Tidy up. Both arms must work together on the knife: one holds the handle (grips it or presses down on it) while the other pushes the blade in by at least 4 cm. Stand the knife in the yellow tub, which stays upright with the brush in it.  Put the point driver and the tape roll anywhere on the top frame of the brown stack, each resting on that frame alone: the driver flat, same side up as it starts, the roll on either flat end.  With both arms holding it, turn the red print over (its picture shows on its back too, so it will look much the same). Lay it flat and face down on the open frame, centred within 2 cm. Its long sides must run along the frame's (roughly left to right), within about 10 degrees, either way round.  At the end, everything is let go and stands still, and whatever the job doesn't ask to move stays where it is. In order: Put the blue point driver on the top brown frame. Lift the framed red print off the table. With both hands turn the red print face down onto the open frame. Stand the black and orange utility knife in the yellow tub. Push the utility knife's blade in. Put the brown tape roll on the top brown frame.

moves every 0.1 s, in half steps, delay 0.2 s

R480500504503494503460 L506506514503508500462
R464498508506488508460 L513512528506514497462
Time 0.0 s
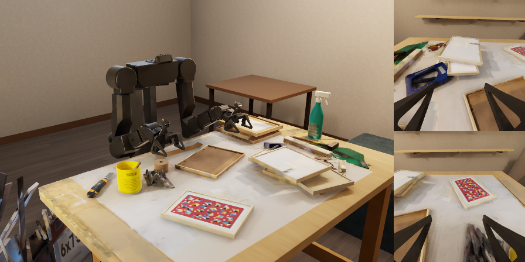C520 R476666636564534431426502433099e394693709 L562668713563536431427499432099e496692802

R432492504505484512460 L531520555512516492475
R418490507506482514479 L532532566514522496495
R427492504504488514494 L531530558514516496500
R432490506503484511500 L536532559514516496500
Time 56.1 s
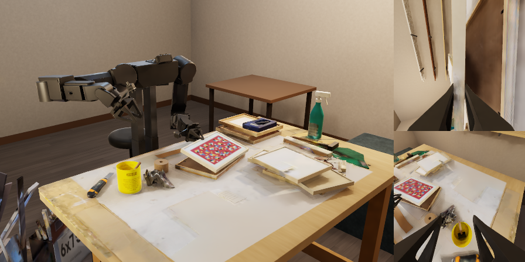C520 R440624618575563481474503403060e336593665 L507681706559523423482597516019e479691817

R470544494518524516500 L494486497
R467552492518524519500 L494486497
R473554492518524516500 L497486497
R473558492518526516500 L499488499
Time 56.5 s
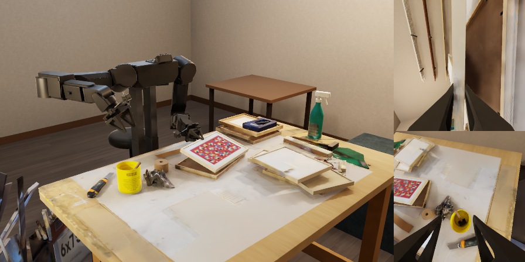C520 R431633614561575475453509412060e336589666 L507681706559523423482597516019e479691817

R473560492519526515500 L499492499
R478564494518524513500 L500496500
R480568490518524513500
R477564487518526513500
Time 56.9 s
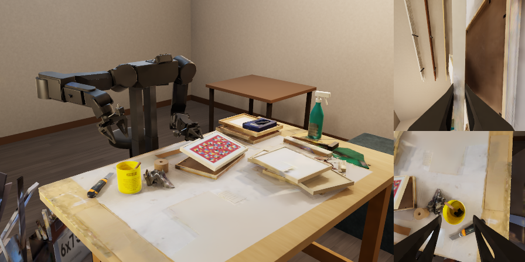C520 R423644610545585473433512426060e337590665 L506679706559522422482597514019e479691816

R475562483518528513500
R469558480518528513500
R471554485518530510500
R465544485516532509500
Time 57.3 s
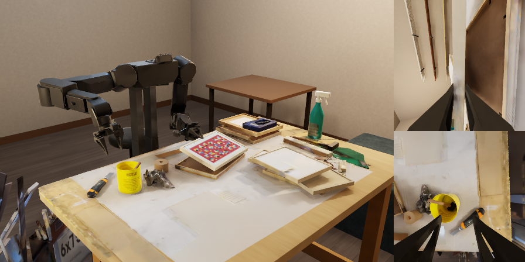C520 R416654608530592476420510441060e338597662 L506679706559522422482597514019e479691816

R465536488517532505500
R461530492517532502500
R459530498518534500500
R452528500519534503500
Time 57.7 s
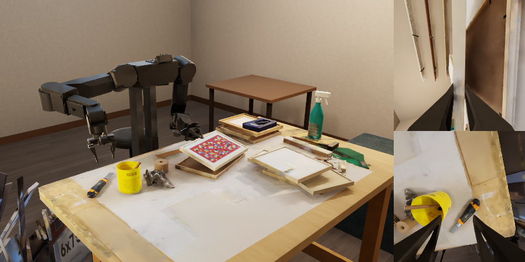C520 R406663605516597483407509465060e340601660 L506679706559522422482597514019e479691816

R449522497517534502500
R453538495516534506500
R460554494516534509500
R487570496516526506500
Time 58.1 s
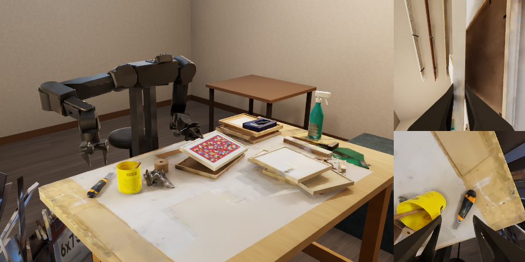C520 R397669606511599493401511490060e340602660 L506679706559522422482597514019e479691816

R507574501513518504500
R516562501510514501500
R514540494506510500500
R514526491501508499500
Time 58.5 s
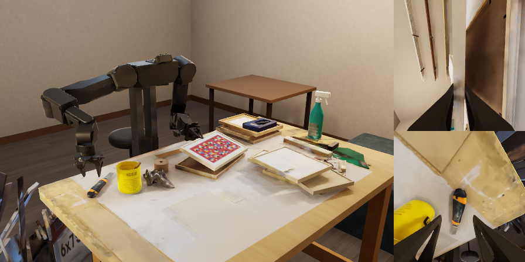C520 R391682607503600502400503509060e342609658 L506679706559522422482597514019e479691816

R514524494501506499500
R517520493501504499500
R517520493503504497500
R518516495503504497500
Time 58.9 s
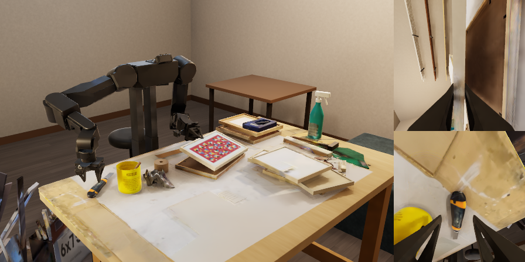C520 R391688607501600505401500515060e344614657 L506679706559522422482597514019e479691816

R517516493
R518516492500504497500
R515516495501504499500e515508489
R518510495e512504489
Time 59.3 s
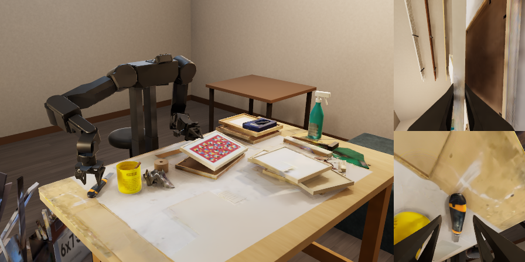C520 R391691607500600507402499518060e346616656 L506679706559522422482597514019e479691816

R518500498
R514498494 Le511500499
R514498494 Le511500499
R514498494
